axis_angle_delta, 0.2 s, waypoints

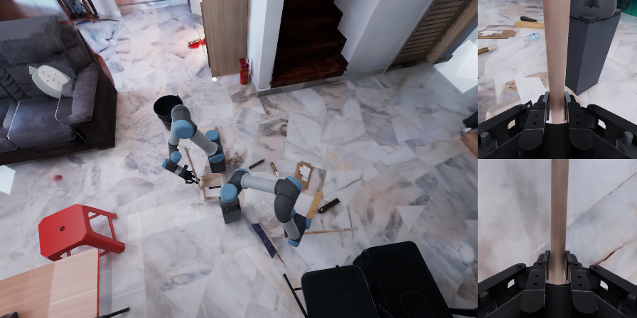R 376 -558 97, -6 -35 -94, -19 -92 35, 18. L -202 11 283, 70 -50 -51, -59 -81 0, 17. Camera -92 -812 1918, 14 49 -86, 96 -28 0

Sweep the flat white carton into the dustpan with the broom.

right position: 0.1 -1.4 -1.8; rotation: -0.34 -0.01 -0.94 4.5; gripper: 0.0
left position: 0.0 -0.1 0.0; rotation: -0.51 0.86 -0.10 0.7; gripper: 0.0
